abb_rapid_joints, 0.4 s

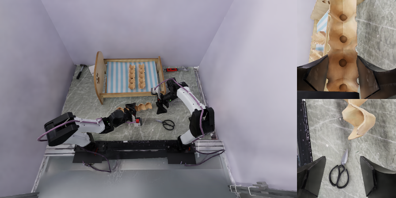R joints 16 89 69 -66 -45 -63, 226 -134 140, -15 70 -69, 97 -5 -25, 66. L joints -59 77 20 42 -9 60, 237 19 123, 63 -74 -26, -50 -13 -85, 51. Camera -193 -20 974, 51 -5 -86, 0 -100 6
T_ROB_R: MoveAbsJ [16.3,88.5,68.7,-65.5,-45.4,-62.6], vmax, fine, tool0;
T_ROB_R: g_MoveTo 65.7;
T_ROB_L: MoveAbsJ [-59.0,76.8,19.7,41.5,-9.3,59.9], vmax, fine, tool0;
T_ROB_L: g_MoveTo 51.2;

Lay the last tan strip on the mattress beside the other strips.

T_ROB_R: MoveAbsJ [7.3,76.6,61.1,-62.0,-42.3,-67.2], vmax, fine, tool0;
T_ROB_L: MoveAbsJ [-52.0,72.8,32.4,24.2,-11.1,48.2], vmax, fine, tool0;
T_ROB_L: g_MoveTo 47.7;
